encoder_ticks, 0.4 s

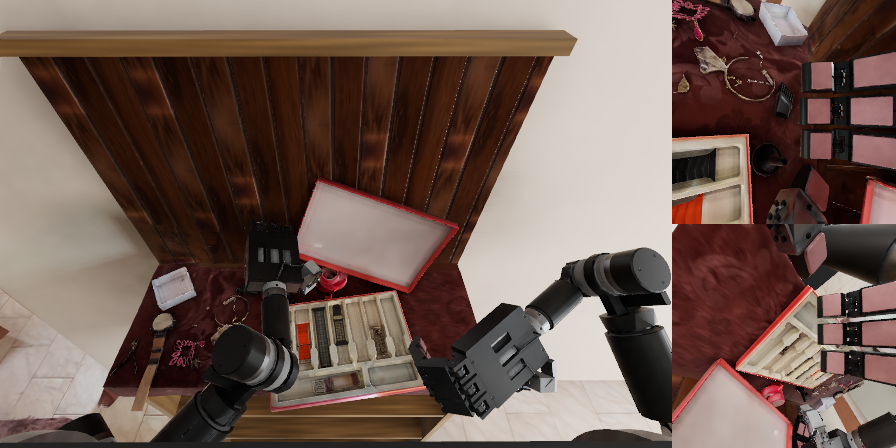R joints 126 -66 -106 -89 -56 -109 77, 327 -221 85, -54 17 -82, 20 98 7, 44, tips -24 92 161, -32 133 161, -35 158 140, -32 177 114. L joints 59 105 132 79 66 -59 134, 574 136 77, 60 -52 -61, -60 -80 9, 13, tips -19 -100 155, -34 -109 131, -40 -130 108, -39 -147 82. Torso joints 154. Base. Camera 111 0 741, 69 0 -73, 0 -100 0
3487,1297,842,1033,1411,803,2925,44,-24,92,161,-32,133,161,-35,158,140,-32,177,114,2725,3243,3552,2948,2802,1373,3575,13,-19,-100,155,-34,-109,131,-40,-130,108,-39,-147,82,154,0,0,2048

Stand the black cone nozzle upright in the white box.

3487,1297,842,1033,1411,803,2925,44,-24,92,161,-32,133,161,-34,159,141,-32,178,114,2734,3243,3560,2953,2811,1367,3569,23,-19,-100,155,-34,-119,139,-40,-140,116,-39,-157,89,154,0,0,2048
